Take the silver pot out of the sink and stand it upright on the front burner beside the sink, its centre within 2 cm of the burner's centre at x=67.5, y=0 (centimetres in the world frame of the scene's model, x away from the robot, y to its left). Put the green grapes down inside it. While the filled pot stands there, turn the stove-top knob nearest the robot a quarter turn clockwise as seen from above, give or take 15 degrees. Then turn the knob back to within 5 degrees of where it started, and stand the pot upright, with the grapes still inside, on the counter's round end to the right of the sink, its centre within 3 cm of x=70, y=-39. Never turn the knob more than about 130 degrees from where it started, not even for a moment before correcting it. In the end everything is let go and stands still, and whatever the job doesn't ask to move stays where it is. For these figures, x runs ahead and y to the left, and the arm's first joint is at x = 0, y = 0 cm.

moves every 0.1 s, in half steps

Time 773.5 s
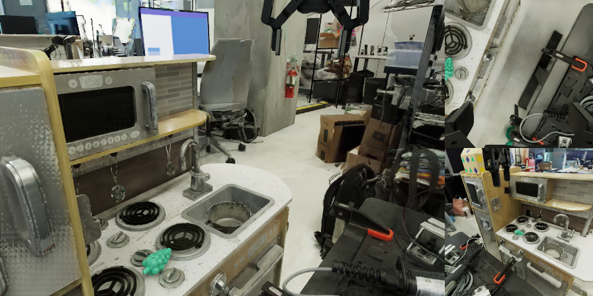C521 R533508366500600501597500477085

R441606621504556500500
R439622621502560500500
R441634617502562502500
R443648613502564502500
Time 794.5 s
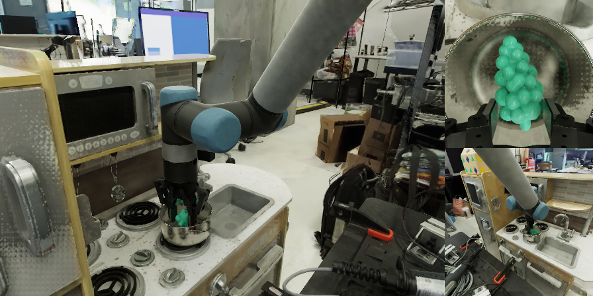C521 R478604395500600500590500457041

R500518500
R498510502
R498504502500500500514
R498502502500500500507
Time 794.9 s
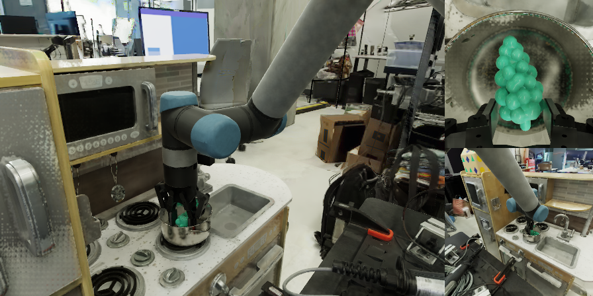C521 R478606396500600500590500457044

R500500500500500500507
hold
R500490500
R500480500
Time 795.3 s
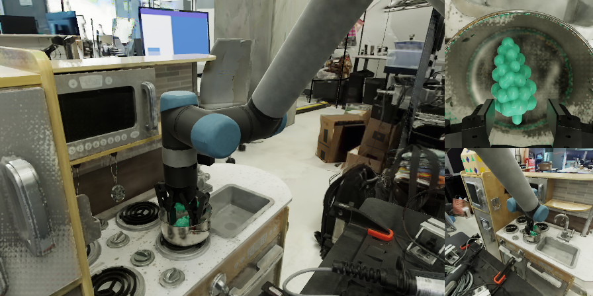C521 R478605396500600499590500457048

R500460500
R500446502
R498434490502500500474
R498434478502500500474
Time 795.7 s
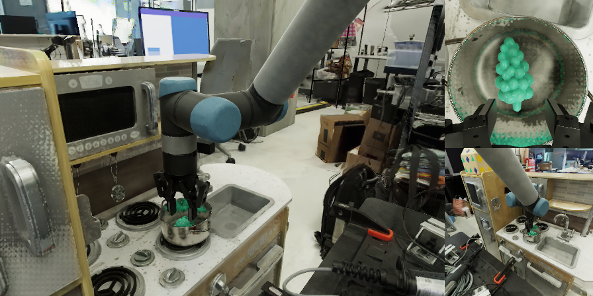C521 R478597395500600500590500457038

R495434446502500500477
R495434428500500500491
R495454444
R498476476
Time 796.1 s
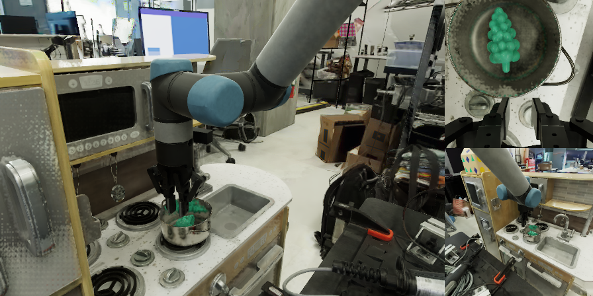C521 R478588385500600499590499457022

R500494500
R500494500
R500494500
R500494500
R500496500
hold
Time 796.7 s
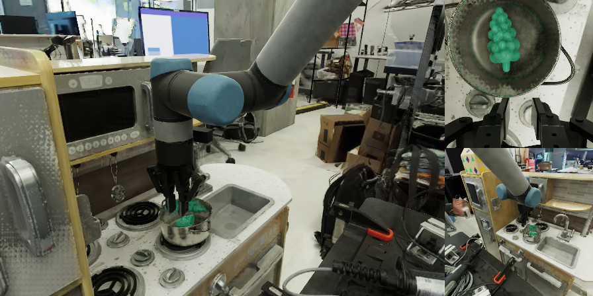C521 R478588385500600500590500457022

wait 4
R496524480
R489580434
R489628390
R495622392
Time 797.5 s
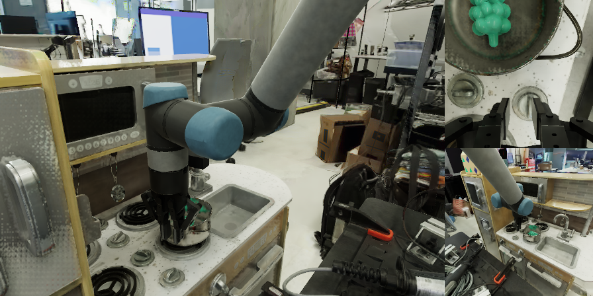C521 R476601373500600500590500457022

R501568438
R504524480
R504508498
R502508500
R502508500
R502508500
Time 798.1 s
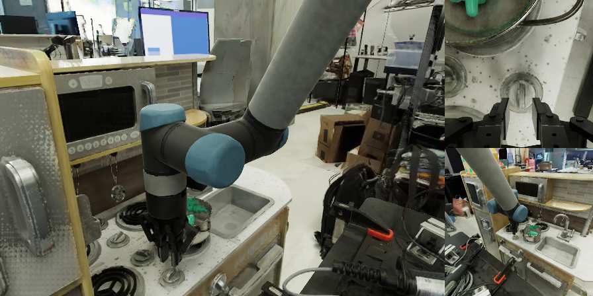C521 R476607368500600500590500457022

R502506500
hold
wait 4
R500504500
R500508500
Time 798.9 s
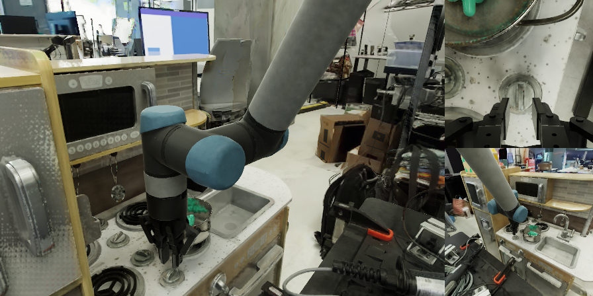C521 R476608368500600500590500457022

R500512502500502500500
R498512502
R498508502
R498506500
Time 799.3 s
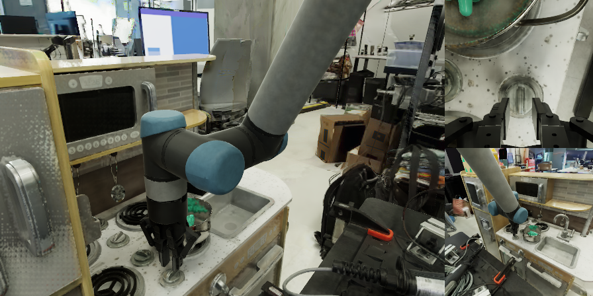C521 R476609368500600500590499456022

R500506500
R500508500
R500508500
R498506500
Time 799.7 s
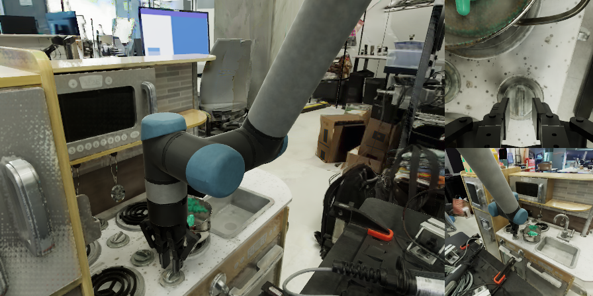C521 R476611368500600500590499456022

R498506500
R498504500
R500506500
R500506500
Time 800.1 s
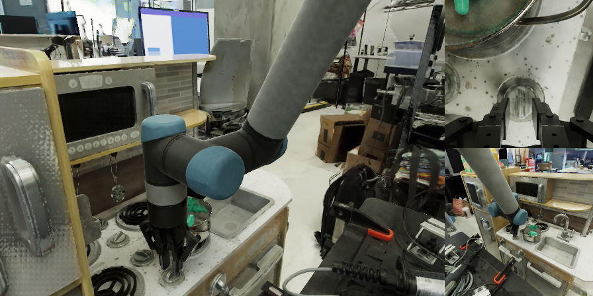C521 R476612368500600500590499456022

R500506500
R498504500
R498504500
R498504500
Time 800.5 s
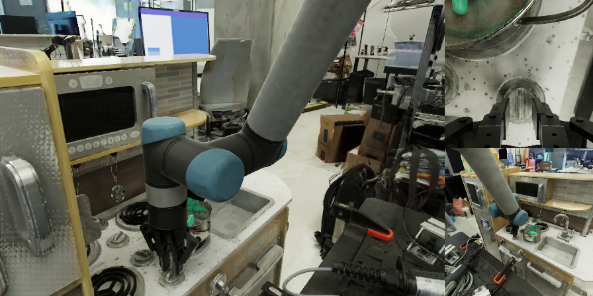C521 R476613368500600500590499456022

R500504500
R498504500
hold
R498502498500500500489
